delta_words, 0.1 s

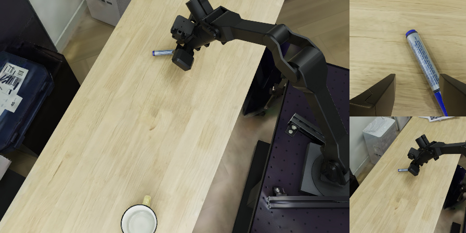R 8 973 619, -58 80 19, 33 2 94, 36. Camera 1057, 0 93 37, 100 0 0

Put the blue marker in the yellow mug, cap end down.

R left 6 down 7 away 8 cw 1 tipleft 1
